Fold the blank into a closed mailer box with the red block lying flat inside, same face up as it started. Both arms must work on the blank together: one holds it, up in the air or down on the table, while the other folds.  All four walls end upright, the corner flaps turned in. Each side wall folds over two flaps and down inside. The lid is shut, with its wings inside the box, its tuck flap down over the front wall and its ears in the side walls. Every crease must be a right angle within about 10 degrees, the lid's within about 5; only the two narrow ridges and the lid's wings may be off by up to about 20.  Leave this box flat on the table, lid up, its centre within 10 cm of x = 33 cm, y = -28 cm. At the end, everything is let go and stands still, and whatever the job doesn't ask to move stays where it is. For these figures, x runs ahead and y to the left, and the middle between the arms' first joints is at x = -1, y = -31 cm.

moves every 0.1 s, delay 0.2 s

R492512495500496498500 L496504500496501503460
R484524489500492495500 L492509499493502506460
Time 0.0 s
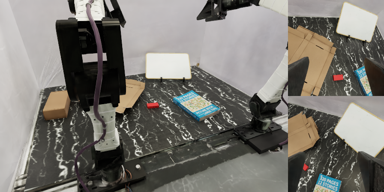C531 R567524475425523562566518573089 L467530432505525597591459506090

R477534484500489493500 L489512499490503509464
R480520485503490495500 L492504499493503508491
R481515484506489495500 L492501498493504509494
R481513484507489495500 L492501497493505510500
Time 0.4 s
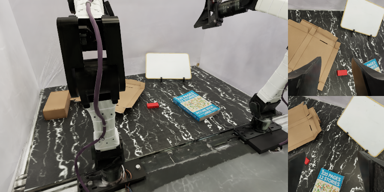C531 R563534472423531556562519576089 L465535432504533594592463509046

R476520481507486494500 L489503497491506512500
R480513485507489496500 L492502498493505509500
R480514487507489496500 L492504497492505509500
R479515487507488496500 L492505496492505510500
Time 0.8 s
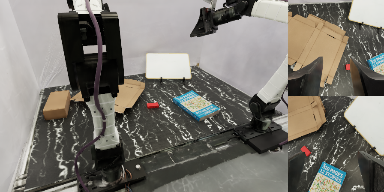C531 R558543467420536547555516582089 L462538432504542591595471510043

R474521484507486495500 L489505497491506511500
R480515487506489496500 L491502497494504509500
R480517489506489496500 L489504497492504510500
R478520490506489495500 L488505496492504510500
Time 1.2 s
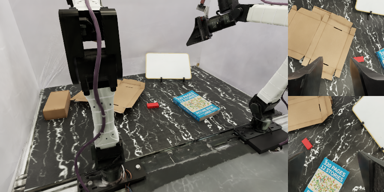C531 R552551463417541539547512587089 L460541431504550586597479508043

R473529487505486494500 L486505497490504512500
R478523490504489495500 L488504498493503509500
R480524492504490495500 L488505497492503510500
R479523491505490495500 L488505496491504510500
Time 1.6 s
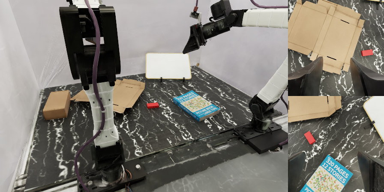C531 R547559458416545530538509592089 L458544431503558581599487506043

R474529487505487494500 L485505497490504512500
R479523490504490495500 L488503498493503509500
R480525492504490495500 L492502496495502506500
R479524492505490496500 L496498496498502504500
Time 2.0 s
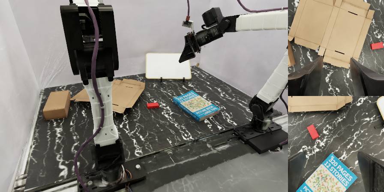C531 R541568453416550521528507596089 L455547431500566576600496504043

R474530488505487495500 L498493498501501503500
R479524490504490496500 L498492500502501502500
R480525490504490495500 L498491500
R479524491504490496500 L498491500
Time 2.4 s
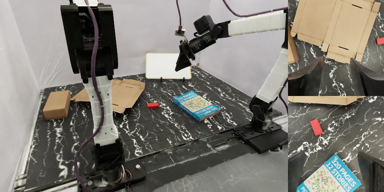C531 R536577450418556513519505598089 L454549430499569572600499503043

R474530487504487495500 L499493500
R479524490503490496500 L500498500
R480525490503490496500
R479524490504489496500
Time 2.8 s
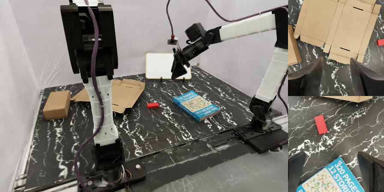C531 R530586446421561504509505599089 L453547430498567574600500502043

R475528488504488495500
R478524489503489496500
R480516492504491498500
R481507497505492500500
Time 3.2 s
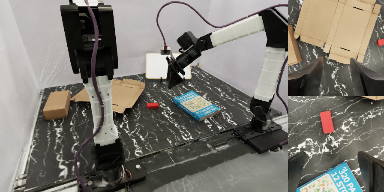C531 R526596441425567496499505600089 L453547430498567574600500502043

R479504497505492501500
R479504497504492501500
R481502499504494501500
R482498500505495502500
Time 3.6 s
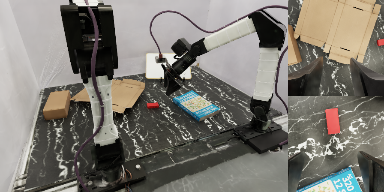C531 R523603438429570491493506600089 L453547430498567574600500502043

R483496500505495502500
R483496500504495503500
R483496500504495502500
R484497500503495502500
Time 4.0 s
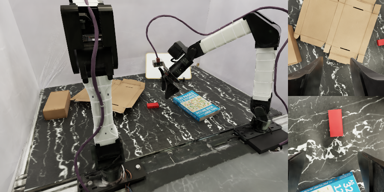C531 R521606437431572489489505599089 L453547430498567574600500502043

R485495501503496503500
R487493501503497503500
R489492501503497503500
R489491501503498503500
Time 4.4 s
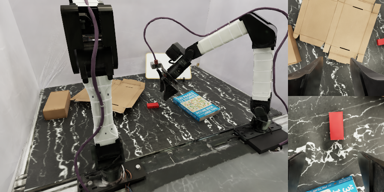C531 R520608436432572487487505599089 L453547430498568574600500502043

R489491501503498503500
R489491501503498503500
R490492502503498503500
R493494502502499502500
R497498502
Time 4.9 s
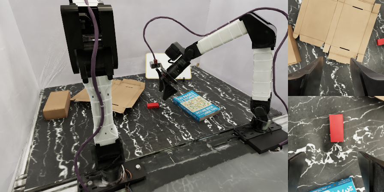C531 R518607436431572487486504599089 L453547430499568574600500502043

hold
hold
hold
hold
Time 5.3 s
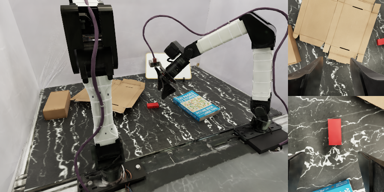C531 R517606437431571488485502599089 L453547430499568574600500502043

hold
R495511500500499500473
R490522500500498500473
R485531500500497500479
R485533500500497500500
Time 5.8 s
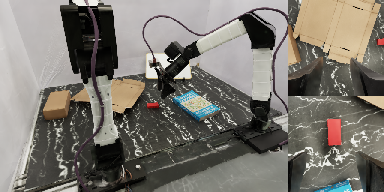C531 R517607437431571488485502599073 L453547430499568574600500502043

R487523501
R488515501
R489511501501499503500
R489510500
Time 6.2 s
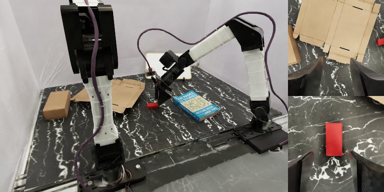C531 R513617436433572485482504598062 L453547430499568574600500502043

R491511499
R493510499
R494507499
R495506500
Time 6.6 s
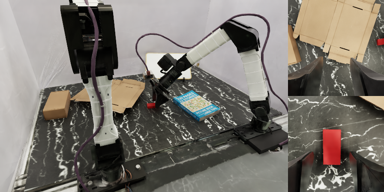C531 R510621436431571485481502598062 L453547430499568574600500502043

R496505500
R496506500
R496506499
R497504499499501500460
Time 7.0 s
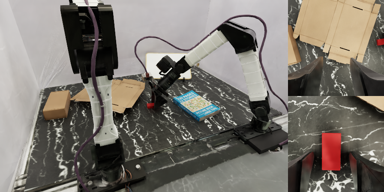C531 R509623436431571485480501598062 L453547430499567574600500502043

R499503499499502500460
R501503498498502499466
R501503498498502499488
R502503498498502499489
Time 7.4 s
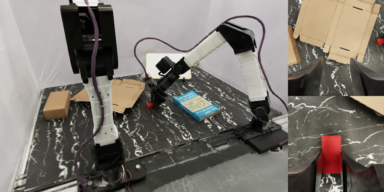C531 R508624437430570486480500598029 L453547430499567574600500502043

R502503498498502499489
R502503498
R502503498
R502503498
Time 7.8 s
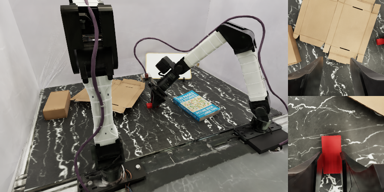C531 R508624437430570486481501598029 L453547430499567574600500502043

R502503498
R502503498
R503503498
R503503498
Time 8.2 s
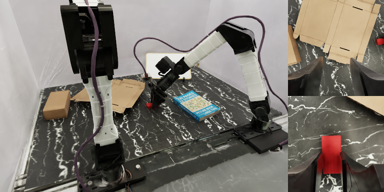C531 R507624437430570486482501598029 L453547430499567574600500502043

R503503498
R503503498
R503503498
R503503498
R503502498
